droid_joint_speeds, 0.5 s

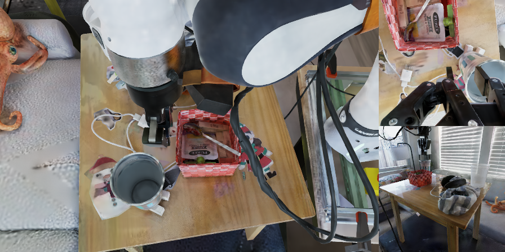R joints 0 -3 19 -106 5 103 20, 509 198 204, -3 8 -100, 4 100 8, 34. Camera 452 415 660, 3 -45 -89, -100 -5 -1

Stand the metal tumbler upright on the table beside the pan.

[-0.01, 0.08, 0.01, 0.09, 0.01, -0.01, -0.02, 0.61]
